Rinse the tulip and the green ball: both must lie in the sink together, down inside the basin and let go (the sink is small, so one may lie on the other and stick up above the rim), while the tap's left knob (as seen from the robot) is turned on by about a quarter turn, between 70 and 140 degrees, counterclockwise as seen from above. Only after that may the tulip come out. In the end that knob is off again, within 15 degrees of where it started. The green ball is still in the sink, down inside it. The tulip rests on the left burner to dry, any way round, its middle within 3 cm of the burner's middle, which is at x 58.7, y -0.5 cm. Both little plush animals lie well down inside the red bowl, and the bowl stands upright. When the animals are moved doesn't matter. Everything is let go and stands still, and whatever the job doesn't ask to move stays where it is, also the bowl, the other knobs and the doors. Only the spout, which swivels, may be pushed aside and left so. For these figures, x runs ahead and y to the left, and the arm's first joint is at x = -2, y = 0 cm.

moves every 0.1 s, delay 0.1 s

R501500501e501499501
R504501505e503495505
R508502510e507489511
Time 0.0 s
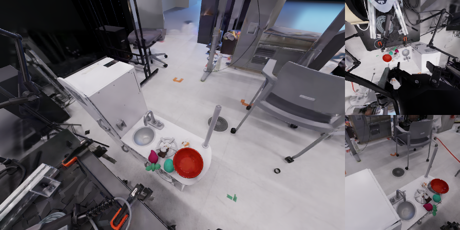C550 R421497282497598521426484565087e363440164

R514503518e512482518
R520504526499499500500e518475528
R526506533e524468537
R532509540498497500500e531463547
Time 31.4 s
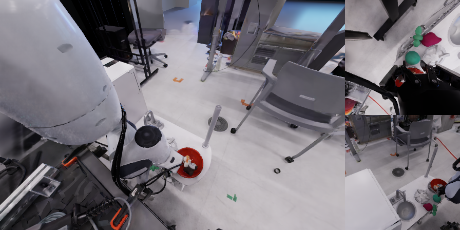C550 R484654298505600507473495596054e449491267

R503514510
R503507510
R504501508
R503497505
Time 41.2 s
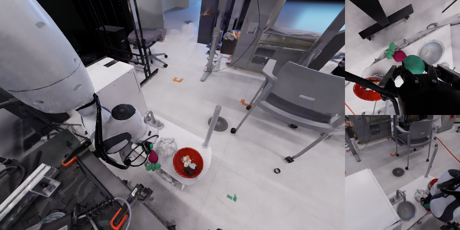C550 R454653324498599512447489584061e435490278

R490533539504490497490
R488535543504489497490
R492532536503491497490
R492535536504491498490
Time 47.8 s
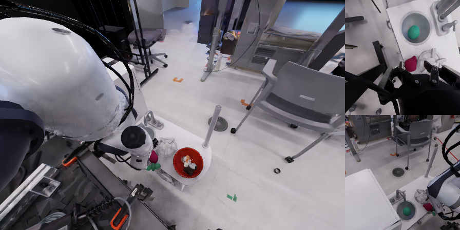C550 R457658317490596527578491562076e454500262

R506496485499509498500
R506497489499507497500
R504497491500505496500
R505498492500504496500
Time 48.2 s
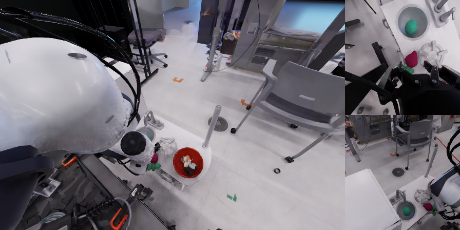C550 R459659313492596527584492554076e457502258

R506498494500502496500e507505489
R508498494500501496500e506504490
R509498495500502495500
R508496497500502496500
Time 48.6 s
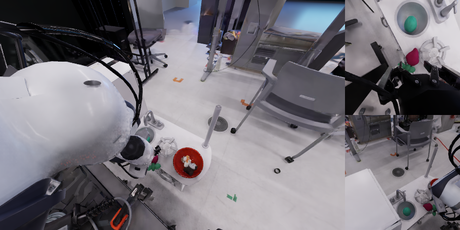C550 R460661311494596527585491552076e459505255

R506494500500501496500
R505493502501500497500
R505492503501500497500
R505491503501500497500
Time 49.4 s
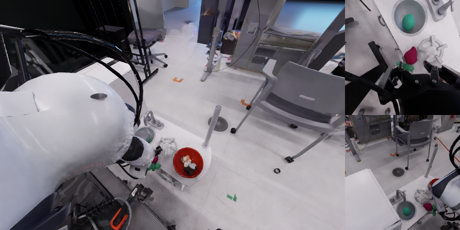C550 R462661311497596527586489550076e460506253

R499497498
R499497497
R499497498
R499497498
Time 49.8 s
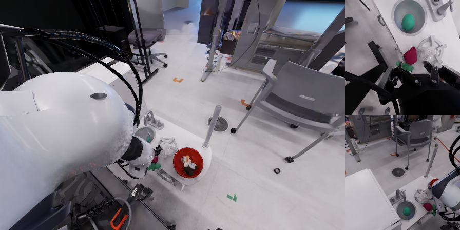C550 R462661311497596527586488550076e460506253

R500497499
R500497499
R501497500
R500498500
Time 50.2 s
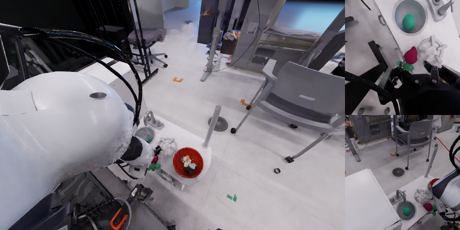C550 R462660311497596527585488551076e460506253

hold
hold
hold
hold
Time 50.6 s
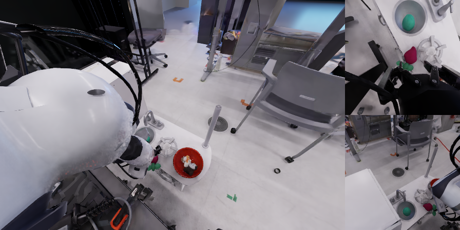C550 R462660311497596527585488551076e460505253

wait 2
R500510502500502500504
R500520505500503500500
R500528507499505500500
R500533509499505500500
R500535510499506500500
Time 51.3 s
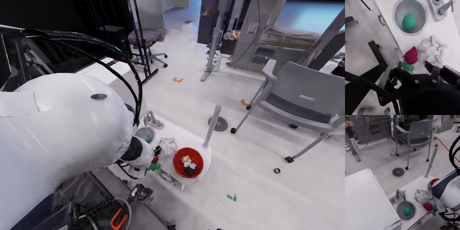C550 R462662311497596527586488550080e460507254

R500531510499505500500
R501528509499505500500
R503524508500505500500
R503522508500504500500
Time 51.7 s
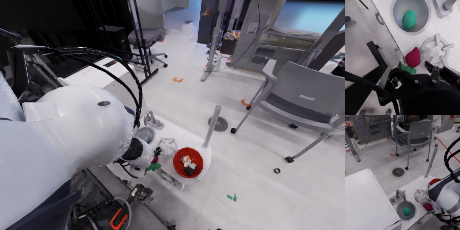C550 R461668312498597526587489548080e457512257

R503522507500504501500e488517512
R502522506499504501500
R502522506499504500500
R501519507
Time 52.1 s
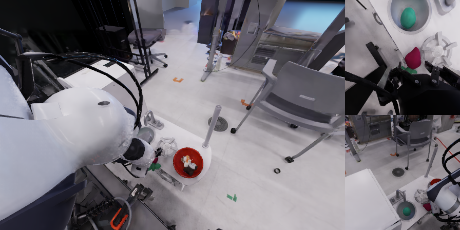C550 R461671313498597525588490546080e455514259

R500516506
R501514505
R502513503
R502512503
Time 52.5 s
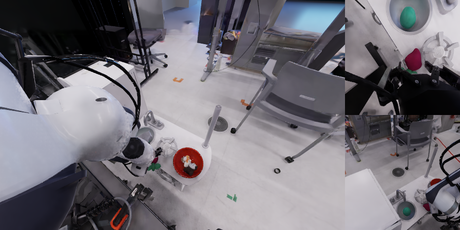C550 R461672314499597525589489545080e454515260

R501512503
R500511503
R500508503
R500505502
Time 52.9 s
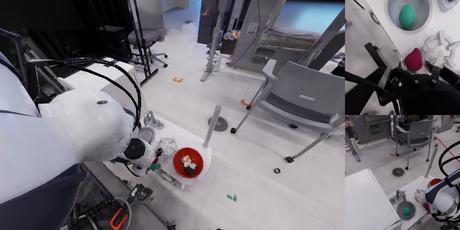C550 R461674314499597525589490544080e453517261

hold
hold
R501498500
R500498499
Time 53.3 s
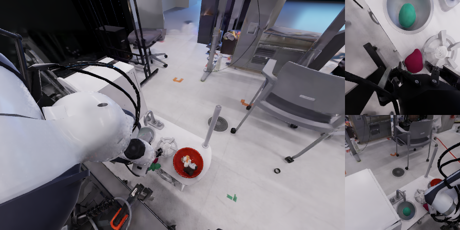C550 R461676315499597525589489544080e452519261

R499498499
R499498499
R499498499
R499498499
R499498499
R499498499
R499497499500500500460
R499496499500500500460
R499496499500500500460
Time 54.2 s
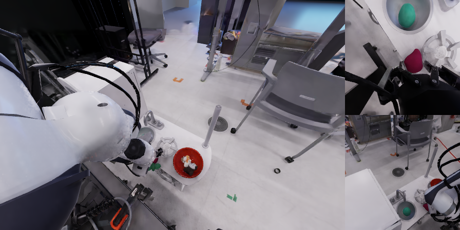C550 R462675315499597525589489544071e452519261

R499495499500500500460
R499495499500500500460
R499494499500500500460
R496486504499492500460
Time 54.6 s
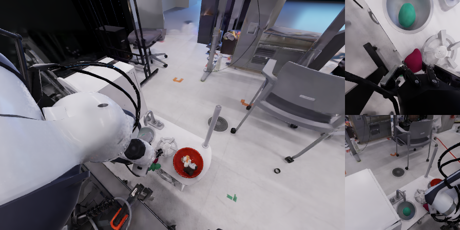C550 R462676315499597525589489544049e452518262

R492478508497485500460
R488474514496480500490
R486471518496478498490
R486474517496476496490
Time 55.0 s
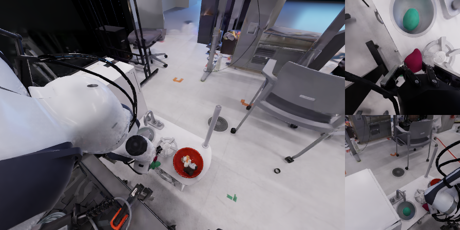C550 R460672317495597524583490555049e450514265

R487480512496475496490
R490486507496473495490
R492490505497472495490
R493491505498472495490
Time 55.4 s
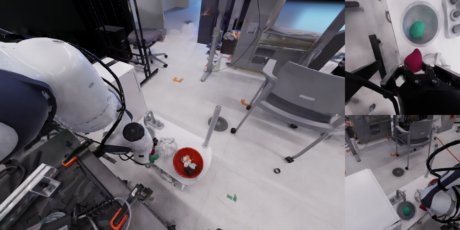C550 R456668323494598520567489573049e442507274

R492491506498472495490
R492491508498471495490
R491491510498471495490
R490490512498471495490
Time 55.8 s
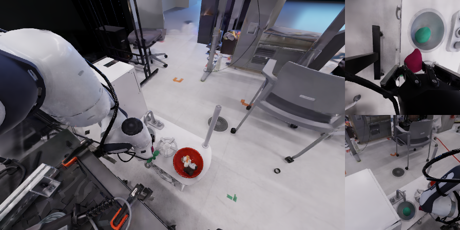C550 R454667325494598517545487589049e437505277

R490490513498471495490
R489491514498471495490
R489491515498471495490
R489492515499471495490
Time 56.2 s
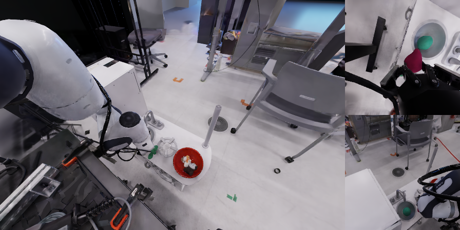C550 R452665329495599514518487597049e432503280

R490492516499471495490
R491494517499471495490
R491494517499471495490
R492495518499471495490
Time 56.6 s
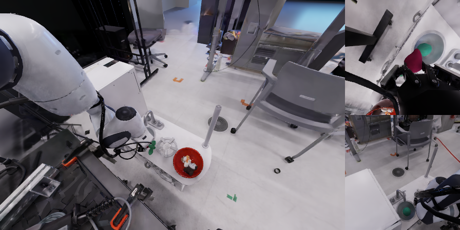C550 R448664332496599511491489599048e427502283

R491497519499471495490
R492498520499471495490
R492499520499471495490
R493501520499471495490
